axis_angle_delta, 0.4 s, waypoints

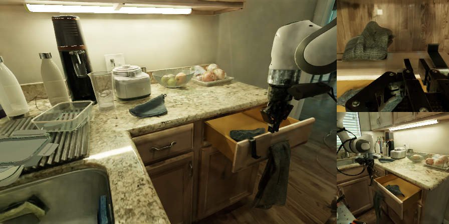R 373 81 -3, -4 0 -100, 23 97 -1, 16. Camera 149 697 312, 76 -51 -40, -57 -82 -4

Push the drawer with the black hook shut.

position: -3.0 6.0 -1.3; rotation: 0.44 0.59 0.68 1.0; gripper: 0.0
